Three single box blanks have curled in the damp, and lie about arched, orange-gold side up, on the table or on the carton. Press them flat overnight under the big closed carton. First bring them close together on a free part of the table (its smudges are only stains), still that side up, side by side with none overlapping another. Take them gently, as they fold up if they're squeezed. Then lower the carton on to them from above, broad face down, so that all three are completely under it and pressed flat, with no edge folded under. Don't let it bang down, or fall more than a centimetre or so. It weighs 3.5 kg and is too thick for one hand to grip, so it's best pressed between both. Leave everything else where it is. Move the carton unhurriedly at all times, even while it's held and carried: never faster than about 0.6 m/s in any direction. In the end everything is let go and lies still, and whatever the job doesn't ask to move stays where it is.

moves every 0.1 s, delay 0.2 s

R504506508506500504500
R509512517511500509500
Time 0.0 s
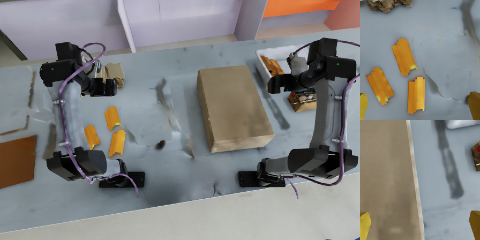C560 R600644367500588548600500500093 L422644365499588547600499503093

R512516525518498512500 L508507504505502496500
R510510531525495513500 L516514509511505493500
R507503536531490512500 L525519513517508489500
R506498539535488510500 L530512519523510487500
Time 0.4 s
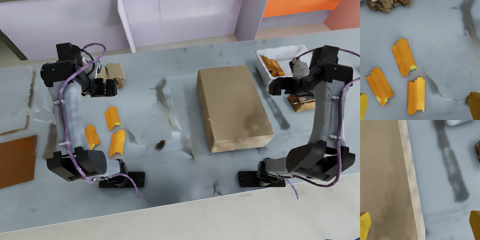C560 R604653370495586550600508496093 L423646365500588547600498503093

R506496541536485508500 L533506525527512486500
R506494540536483506500 L535505528529514485500
R506491539537481503500 L536505529529515485500
R507493539536480502500 L536503528529516485500
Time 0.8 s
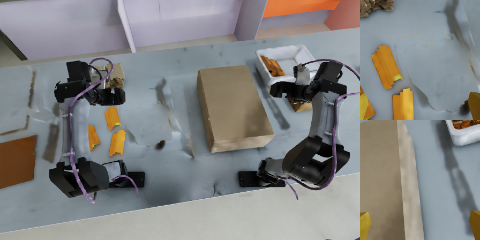C560 R609661378483572568598521503093 L430657367513581557599488494093

R506497537534479500500 L537499528529518485500
R506498535533478499500 L536497528529519486500
R505497530533477498500 L537496526529520486500
R505497526532477497500 L537495525530520487500
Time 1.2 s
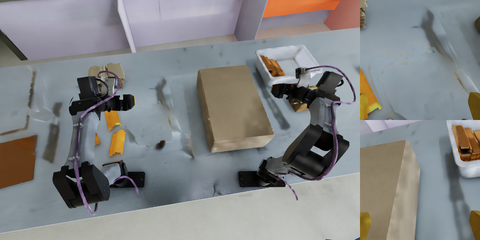C560 R613666389470550581595523521093 L438667373531567568595478478093

R502500521531476496500 L537495523529521487500
R500501517531476495500 L536496523528522488500
R499510514526479495500 L533495521526522490500
R499518511522484496500 L531493518525521491500
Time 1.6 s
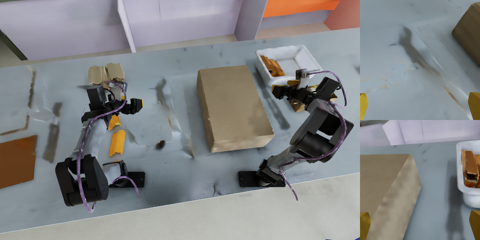C560 R616671397455530584589516542093 L447674378549548572587474458093

R498519508517488497500 L527488513523519492500
R496524503513491498500 L525489510521518493500
R496526501511493499500 L524490508520518494500
R494532499509495500500 L524495507518518494500
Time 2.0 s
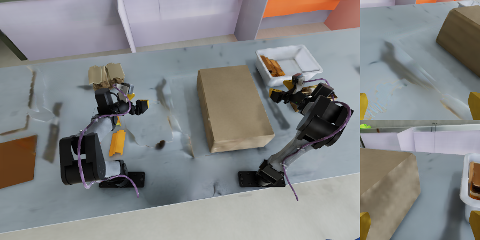C560 R617681402446518582584506554093 L454679384564533569577475441093

R495525498506496501500 L520494503515514495500
R491524498506495501500 L520495502514514496500
R488523499506494501500 L520495502515515496500
R485530498505494501500 L521500503514516496500
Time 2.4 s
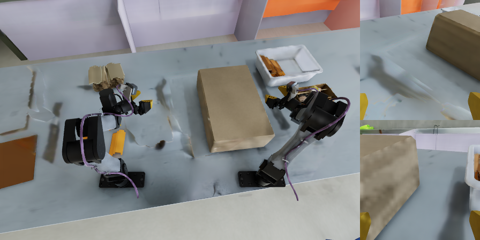C560 R617692402444514582583504556093 L459682387574522564568480429093

R485527496503494502500 L517498502512514496500
R479515497504492501500 L519494503514515497500
R476504498504491501500 L519492505515516497500
R474503498503490501500 L519495507515517497500
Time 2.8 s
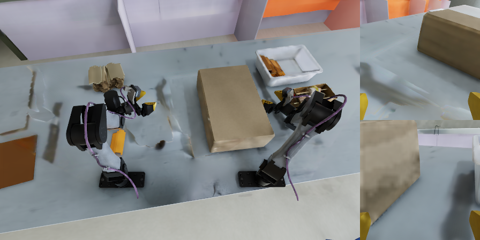C560 R616702402443511582582503557093 L463686388581516557559483421093

R477505497501491502500 L516495505513514497500
R481505496500492503500 L514493503511513498500
R484505496499493503500 L513492501510511498500
R485504496499493503500 L512494502509511499500
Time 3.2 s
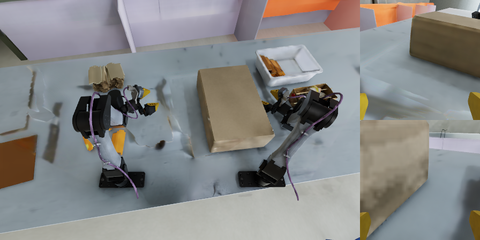C560 R611702403439509579579499561093 L467689391587509548549489413093

R484504496499494503500 L511498501508510499500
R485504496498494503500 L511500502507510499500
R485505495498494503500 L511500502507510499500
R487505495498494503500 L509498501505508499500
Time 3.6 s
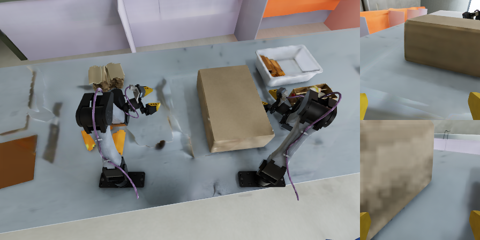C560 R609702403437508578578499563093 L470689392591506542542495410093

R489505495498495503500 L506496499504506499500
R489505495498495503500 L504495498503504499500
R490505495498495503500 L504497499502504499500
R490505495498495503500 L504498499501503499500
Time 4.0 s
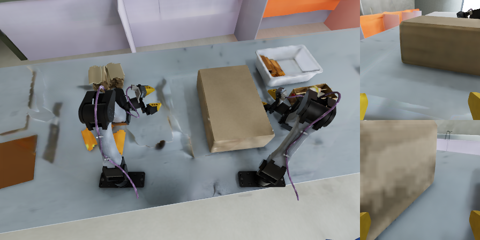C560 R608702403436508577577499564093 L471689392592504538538498408093

R490505495498495503500 L504499499500503499500
R491504496498496502500 L503499500
R494503497498498502500 L502499500
R498501498
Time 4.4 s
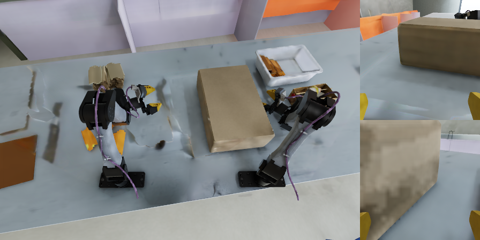C560 R606703402434508575575500566093 L472689392593503536536499407093

hold
hold
hold
hold
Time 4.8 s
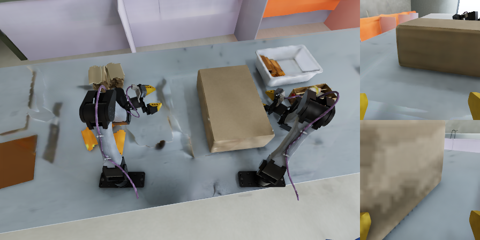C560 R605703402433508574574502567093 L472688392594502535535499406093

R493501495499496501500
R485501492499492503500
R476501488498487504500
R467501484498483505500
R458501482497479506500
R450501478498475507500
R445500478498473507500
R440499477499472506500
